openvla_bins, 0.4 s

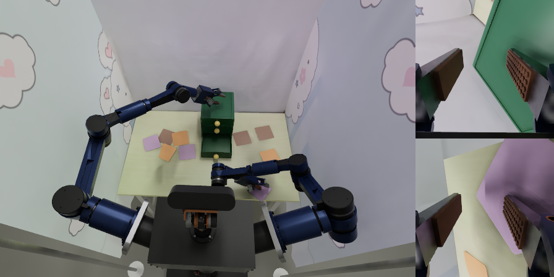R 303 263 1300, 77 38 51, -63 36 69, 45. L 68 -215 1301, 69 3 73, -56 65 50, 46. Camera 1282, -1 -52 -85

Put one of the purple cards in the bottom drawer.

131 135 124 128 133 136 153 128 128 128 128 128 128 153
